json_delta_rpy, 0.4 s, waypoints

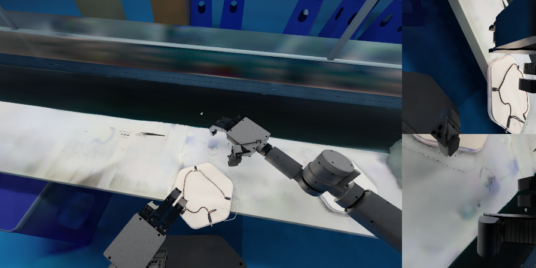R 552 -157 76, 0 17 -99, -99 -16 -3, 122, tips -62 -29 152, -101 -167 147, -77 -188 143, -5 -90 65. L 288 61 54, 14 -16 -98, 97 -18 17, 124, tips -61 48 146, -91 186 128, -71 216 121, -11 105 32. Camera 244 -41 623, 56 -1 -83, -1 -100 1

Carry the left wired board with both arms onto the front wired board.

{"right": {"position": {"x": 1.4, "y": 9.7, "z": -3.2}, "rotation": {"roll": 0.4, "pitch": 0.0, "yaw": 0.0}, "grip": 1.00, "thumb": {"thumb_x": -0.2, "thumb_y": -0.2, "thumb_z": 0.0}, "index": {"index_x": 0.4, "index_y": 0.5, "index_z": 0.1}, "middle": {"middle_x": 0.4, "middle_y": 0.6, "middle_z": 0.1}, "ring": {"ring_x": 0.0, "ring_y": 0.1, "ring_z": -0.3}}, "left": {"position": {"x": -64.6, "y": 6.3, "z": -18.4}, "rotation": {"roll": -6.1, "pitch": -1.4, "yaw": 7.2}, "thumb": {"thumb_x": 0.2, "thumb_y": 0.3, "thumb_z": -0.1}, "index": {"index_x": -0.3, "index_y": 0.5, "index_z": -0.1}, "middle": {"middle_x": 0.3, "middle_y": -0.5, "middle_z": 0.3}, "ring": {"ring_x": -0.1, "ring_y": 0.0, "ring_z": -0.2}}}
